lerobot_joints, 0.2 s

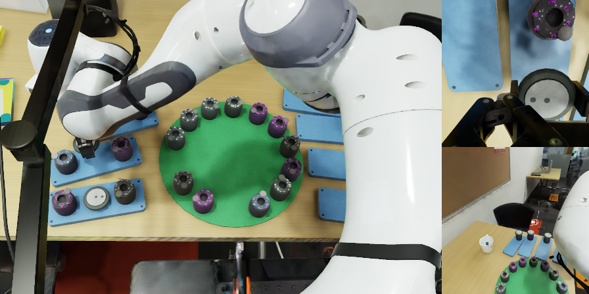R joints -3 76 51 -90 -72 130 -31, 497 427 82, 1 2 -100, -96 -27 -1, 61. Camera -12 202 877, 53 -10 -84, -5 -100 9
{"j1.pos": -3.0, "j2.pos": 75.9, "j3.pos": 50.7, "j4.pos": -90.1, "j5.pos": -72.3, "j6.pos": 129.5, "j7.pos": -31.2, "grip.pos": 69}

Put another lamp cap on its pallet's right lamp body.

{"j1.pos": -3.5, "j2.pos": 74.3, "j3.pos": 50.8, "j4.pos": -91.8, "j5.pos": -71.4, "j6.pos": 128.2, "j7.pos": -31.0, "grip.pos": 24}
